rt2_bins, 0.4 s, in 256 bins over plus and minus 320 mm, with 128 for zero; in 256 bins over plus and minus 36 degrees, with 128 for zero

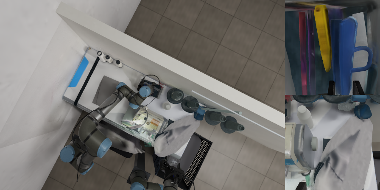R 374 -368 574, 48 -1 -88, -1 -100 1, 88. L 764 -49 209, 25 -13 -96, 97 4 25, 25. Camera 621 -26 1615, 4 2 -100, 46 -89 0

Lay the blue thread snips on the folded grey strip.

0 128 128 128 128 128 128 0 125 130 139 128 128 128 255
